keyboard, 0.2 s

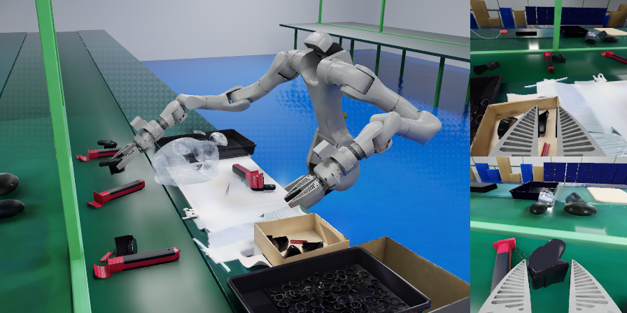R -500 722 1898, -72 56 -41, -50 0 87, 79. L 175 647 1368, -80 57 -19, -23 -1 97, 31. Camera 803, 0 34 94, 100 0 0

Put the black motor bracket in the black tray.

R> d12 r7 w22 x36 L> z2
